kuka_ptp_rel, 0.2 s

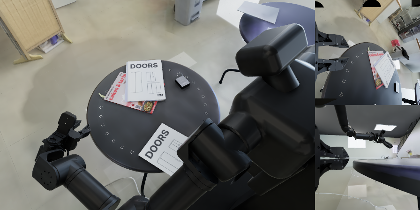R joints 43 -21 16 -104 -63 36 47, 81 41 8, 26 96 0, -1 0 -100, 2. L joints -11 52 6 -80 3 2 -71, 515 408 134, 51 -54 -67, -85 -43 -30, 31. Camera -59 484 981, 43 -38 -82, -66 -75 0

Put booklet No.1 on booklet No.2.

R: PTP_REL {A1 2.55, A2 -1.07, A3 -2.21, A4 -6.68, A5 -3.66, A6 2.29, A7 -4.09}
R: GRIP(0.0)
L: PTP_REL {A1 9.97, A2 -1.78, A3 5.43, A4 -8.88, A5 -1.37, A6 -1.97, A7 6.09}
L: GRIP(31.9)
